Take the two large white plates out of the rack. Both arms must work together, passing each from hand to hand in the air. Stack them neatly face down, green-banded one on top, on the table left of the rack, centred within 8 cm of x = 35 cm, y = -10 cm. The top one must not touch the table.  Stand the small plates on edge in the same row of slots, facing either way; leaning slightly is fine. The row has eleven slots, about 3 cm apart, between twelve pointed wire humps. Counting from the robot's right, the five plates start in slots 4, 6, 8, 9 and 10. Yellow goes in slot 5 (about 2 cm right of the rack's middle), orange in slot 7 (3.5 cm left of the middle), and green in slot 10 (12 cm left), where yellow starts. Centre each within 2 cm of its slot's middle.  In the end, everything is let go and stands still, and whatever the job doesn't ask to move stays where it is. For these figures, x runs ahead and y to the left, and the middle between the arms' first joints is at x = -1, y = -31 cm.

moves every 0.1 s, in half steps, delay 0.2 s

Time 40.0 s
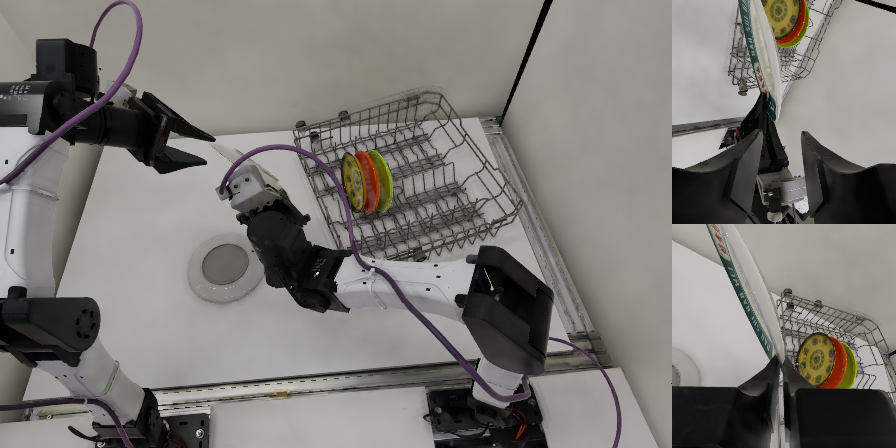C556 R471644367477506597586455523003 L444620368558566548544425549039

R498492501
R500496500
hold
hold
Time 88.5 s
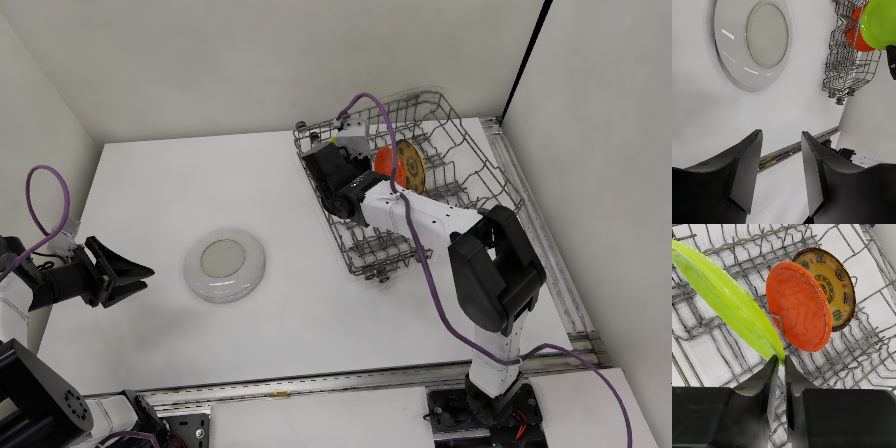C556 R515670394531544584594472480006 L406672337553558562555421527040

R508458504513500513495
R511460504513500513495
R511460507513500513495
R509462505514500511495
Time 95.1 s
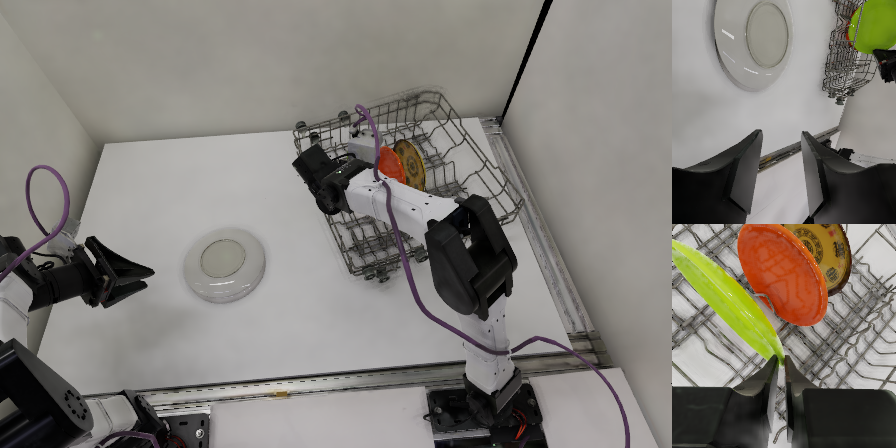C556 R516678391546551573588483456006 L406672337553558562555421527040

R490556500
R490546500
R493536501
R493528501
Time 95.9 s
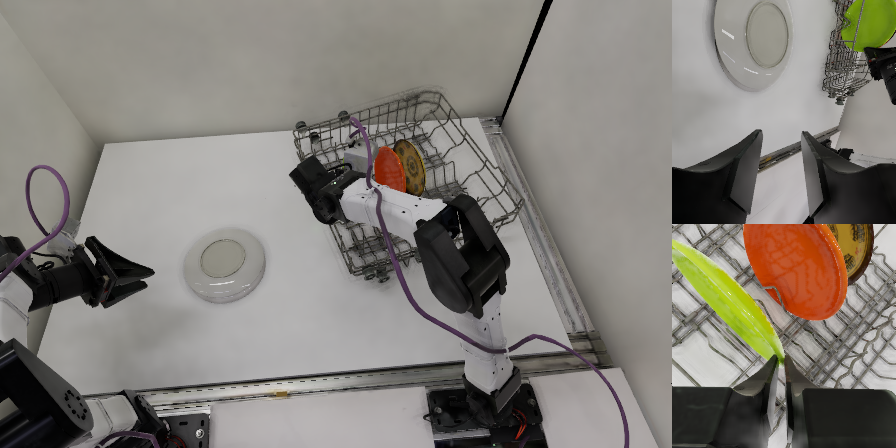C556 R514683391546550573588485455007 L406672337553558562555421527040

R491518486
R484508474495496497508
R480496462495494497508
R473470450495490497518
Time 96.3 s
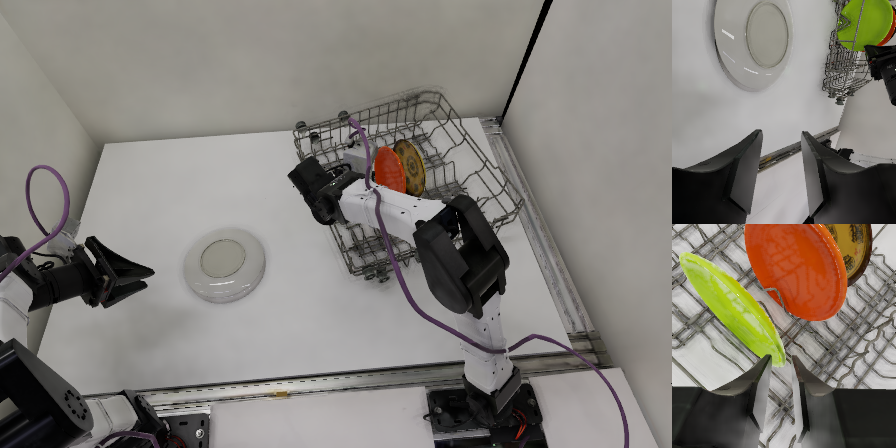C556 R513683391546549574588486455022 L406672337553558562555421527040

R469444443495486497513
R471418441497482500509
R473396447500480503500
R480404462501484504500
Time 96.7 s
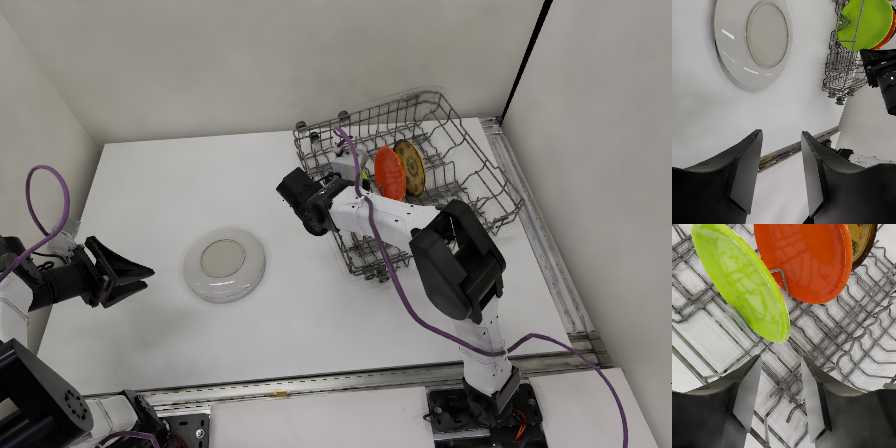C556 R508681383543550575590481461039 L406672337553558562555421527040

R485424471498486501500
R493460482496490498500
R500484487493492495500
R501490492495494497500
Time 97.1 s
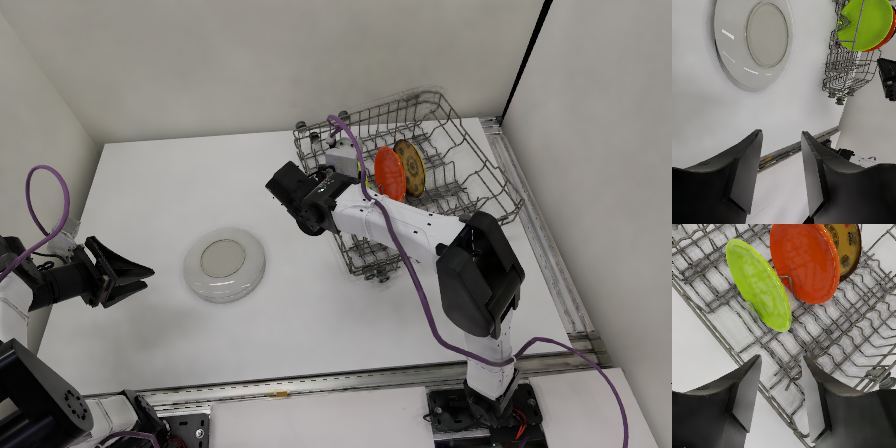C556 R505668379537549579593486465039 L406672337553558562555421527040

R499490493494494499500
R499490493494494499500
R498490494494494499500
R498490494496496501500
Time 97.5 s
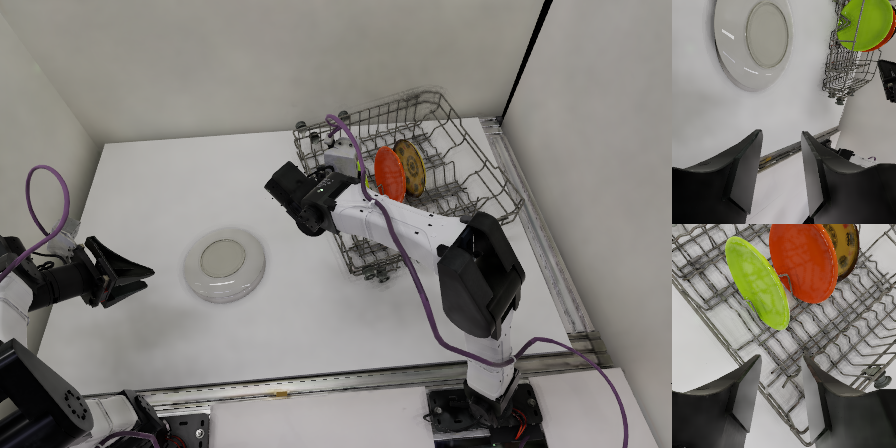C556 R505668378537549579593484466039 L406672337553558562555421527040

R495490497
R493494498
R493498498
R496504498
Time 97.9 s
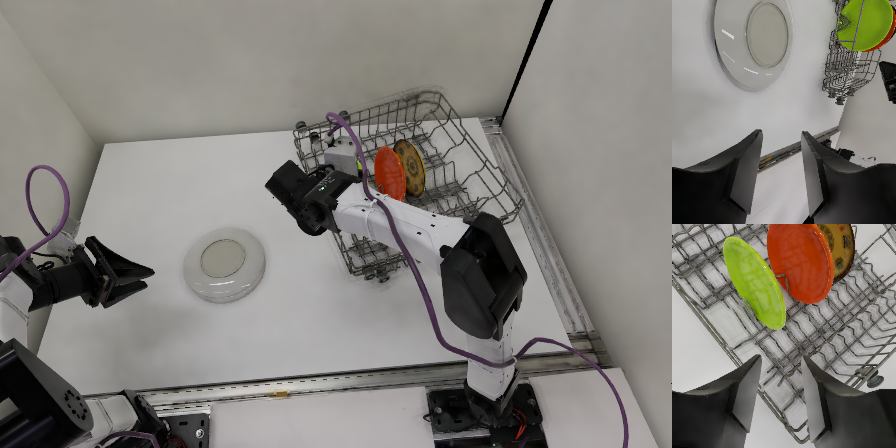C556 R506667378537549579593483467039 L406672337553558562555421527040

R496504498
hold
hold
hold
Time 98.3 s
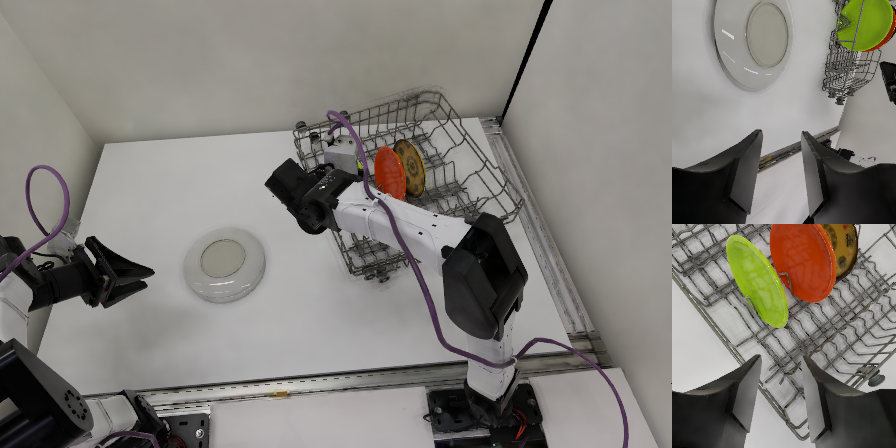C556 R505667378536551578593483468039 L406672337553558562555421527040

hold
hold
hold
hold
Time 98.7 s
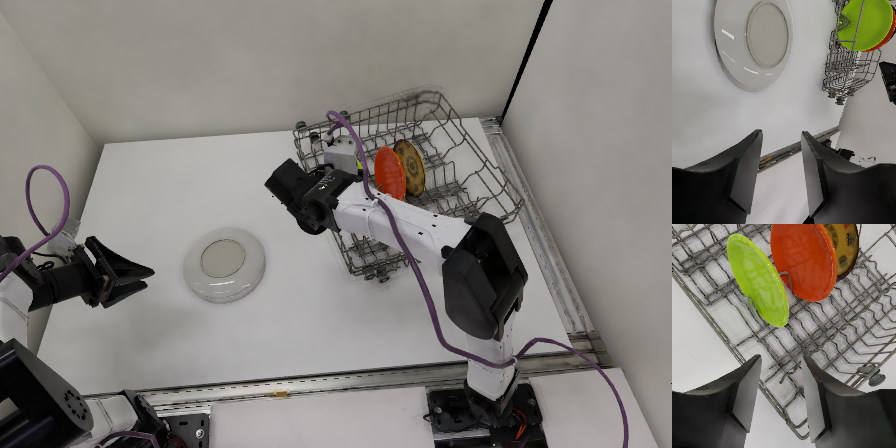C556 R505667378536551578593483468039 L406672337553558562555421527040

hold
hold
hold
hold
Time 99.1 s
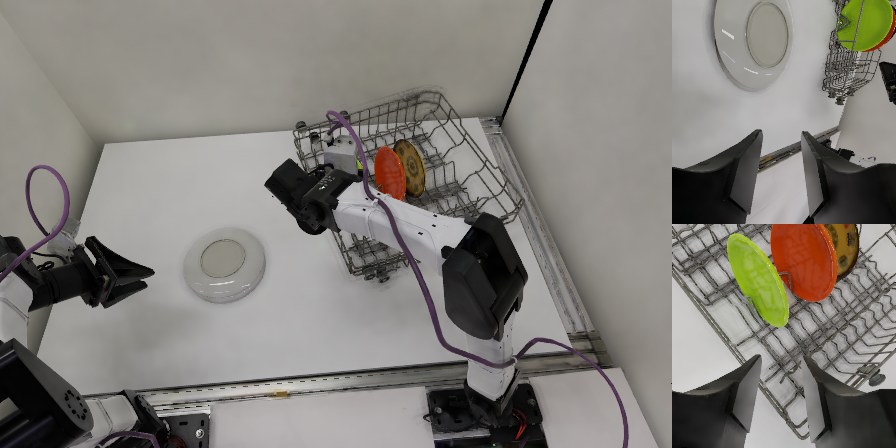C556 R505667378536551578593483468039 L406672337553558562555421527040

hold
hold
hold
hold
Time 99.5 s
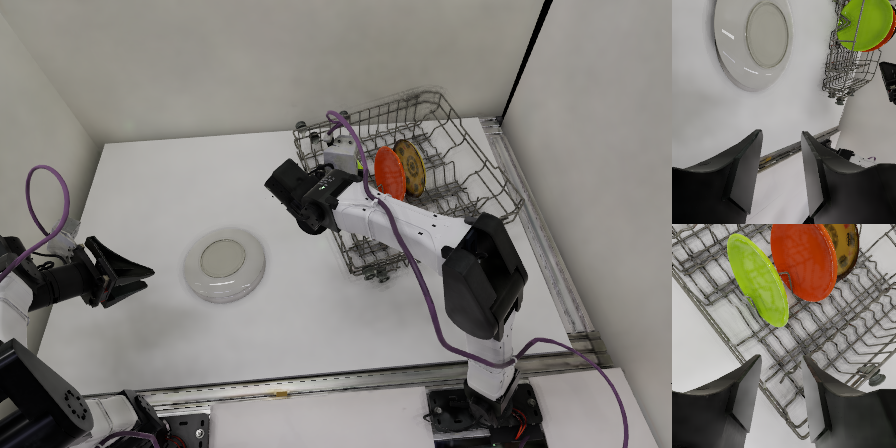C556 R505667378536551578593483468039 L406672337553558562555421527040

done
